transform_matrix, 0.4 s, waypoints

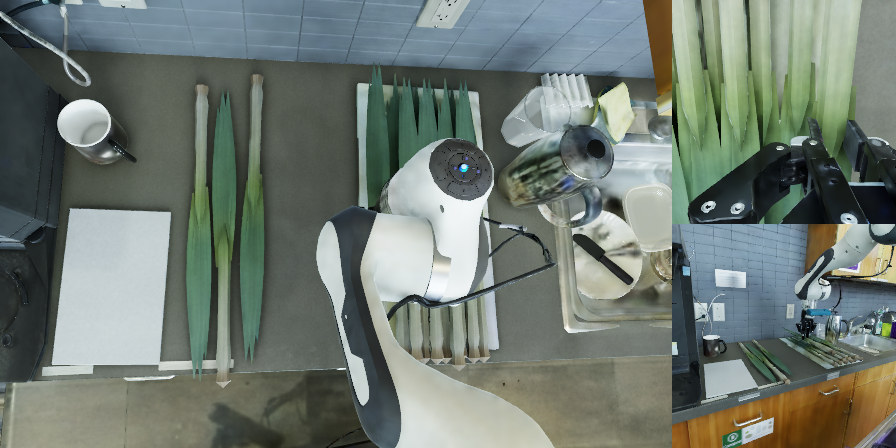R 599 -65 225, 2 1 -100, 15 99 1, 23. Camera 489 141 998, 15 -16 -97, -16 -98 14
matrix: -0.988 0.153 0.016 0.599 0.153 0.988 0.008 -0.065 -0.015 0.011 -1.000 0.225; gripper: 0.023

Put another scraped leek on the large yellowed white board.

matrix: -0.990 0.138 0.003 0.591 0.138 0.990 0.001 -0.089 -0.003 0.002 -1.000 0.217; gripper: 0.000
